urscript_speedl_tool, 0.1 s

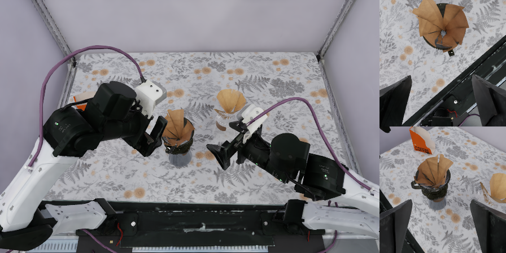R 71 620 321, -72 17 68, 69 1 73, 84. L -122 621 337, 48 72 51, 73 0 -68, 84. Camera 953, -2 87 49, 100 2 0

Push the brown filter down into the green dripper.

halt
